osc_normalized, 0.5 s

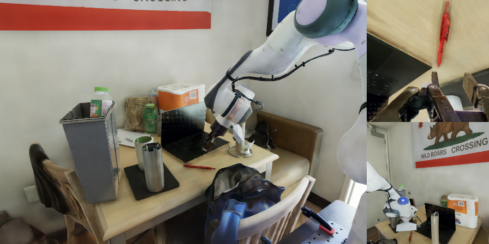R 647 -20 107, 36 37 -85, -71 70 1, 39. Camera -58 507 586, 80 -48 -36, -52 -85 -3

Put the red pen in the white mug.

[-0.058, -0.103, -0.235, -0.029, 0.009, -0.012, 0.14]
